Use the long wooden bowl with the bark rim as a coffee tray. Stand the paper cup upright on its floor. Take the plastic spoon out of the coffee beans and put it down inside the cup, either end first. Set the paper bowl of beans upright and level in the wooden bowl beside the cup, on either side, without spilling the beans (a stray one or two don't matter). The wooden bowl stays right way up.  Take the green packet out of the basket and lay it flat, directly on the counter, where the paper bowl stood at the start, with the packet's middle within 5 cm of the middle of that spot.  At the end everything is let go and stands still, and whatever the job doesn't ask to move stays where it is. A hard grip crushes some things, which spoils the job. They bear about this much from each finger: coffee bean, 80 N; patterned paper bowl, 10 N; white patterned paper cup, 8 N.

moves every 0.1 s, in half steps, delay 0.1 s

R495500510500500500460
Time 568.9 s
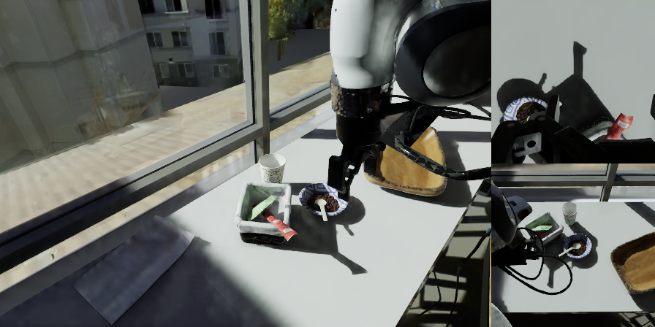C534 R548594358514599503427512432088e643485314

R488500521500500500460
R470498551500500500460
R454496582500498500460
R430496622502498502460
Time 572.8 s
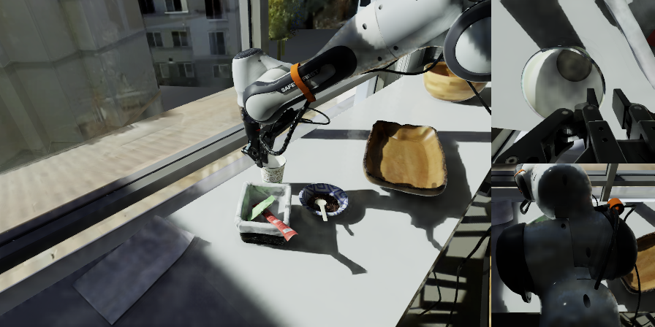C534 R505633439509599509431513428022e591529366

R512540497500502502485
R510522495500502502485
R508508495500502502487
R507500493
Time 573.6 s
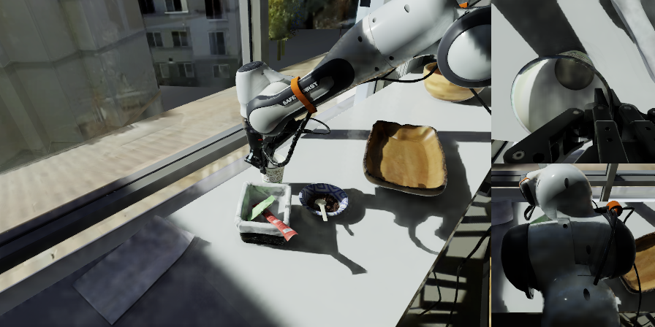C534 R506640440509599509432513428007e590531367

R508492495532502469500
R505490492535502465500
R503492492537504463500
R502494500537504461500
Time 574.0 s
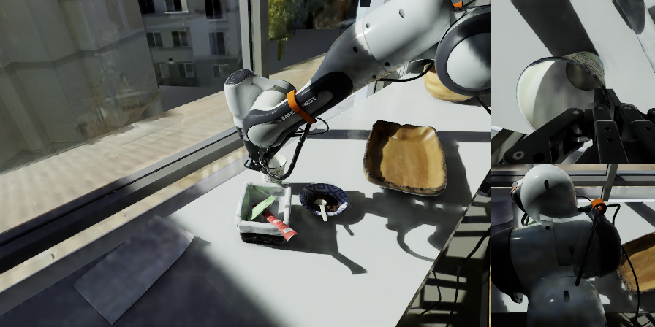C534 R508640439521595523435531431007e586531362

R507478513528506472500
R510462525519506482500
R510422529506506496500
R512388527496506502500
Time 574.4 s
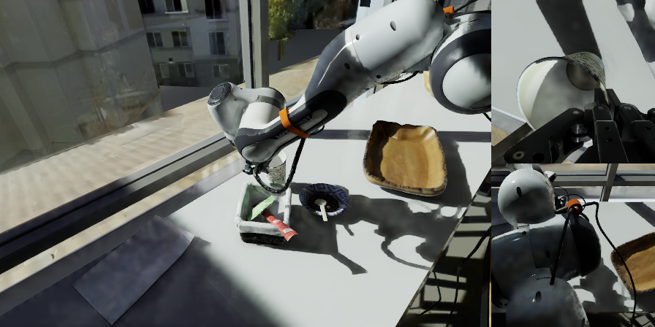C534 R509637439532588535440548436007e582533357

R511358515489504507500
R510342499483502509500
R507382485483500507500
R504430478486500505500
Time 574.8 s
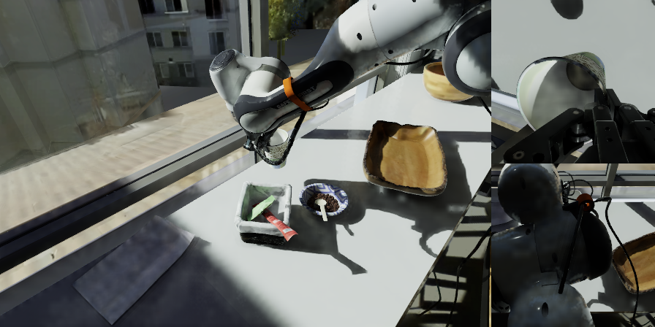C534 R510619445529589534437545436007e586527358

R502476476490500501500
R502504474490500499500
R504512476490500497500
R502508480492502499500
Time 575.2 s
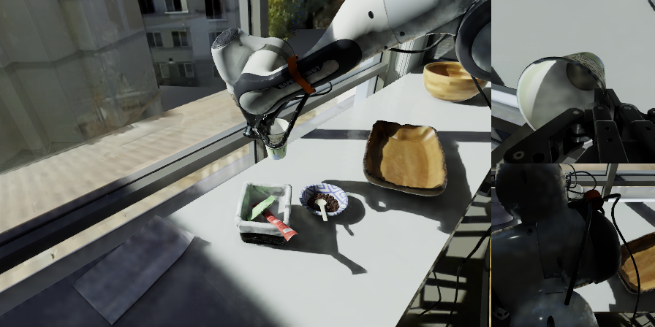C534 R510613445528591532437542435007e588523357

R501502486494502498500
R499500492
hold
R498496502
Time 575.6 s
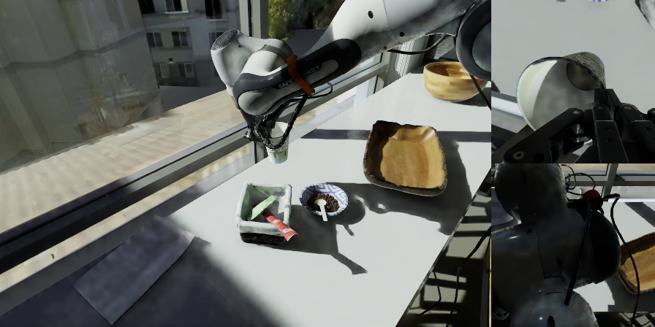C534 R511614442529591529436541434007e588523357

R496496504
R496496504
R496498502
hold
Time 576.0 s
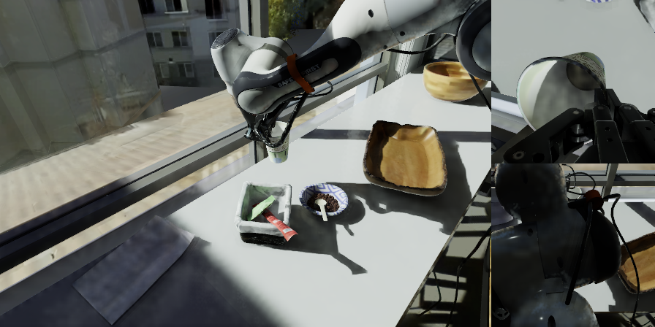C534 R511613442529591529436541434007e588523357

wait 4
R508500505
R521498510
R552492522500502502500
R581488534498504502500
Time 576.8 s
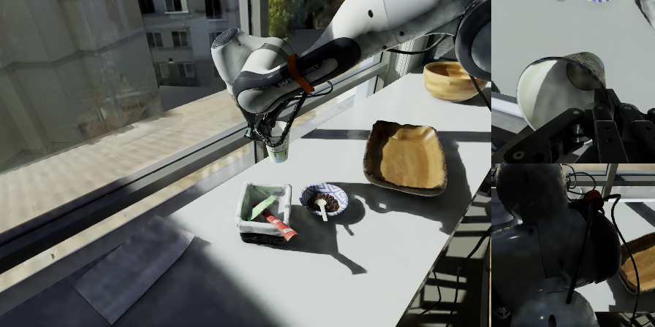C534 R511613443529591529436541435007e589523358

R624482544498508504500
R655476552496512506500
R677474554497516508500
R687474549495518510500
